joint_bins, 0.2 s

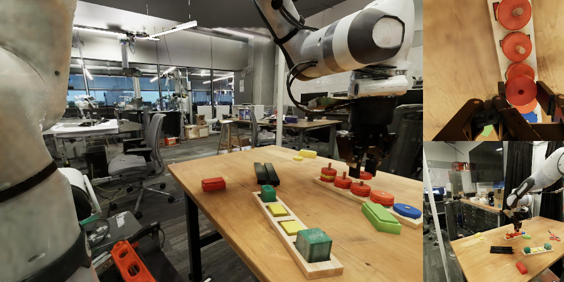R joints -14 20 -8 -110 1 130 98, 573 -236 70, -2 -1 -100, 85 -52 -1, 36. Camera 63 -300 237, 63 75 -21, 76 -65 -3

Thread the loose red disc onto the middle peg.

130 128 126 127 130 129 127 0
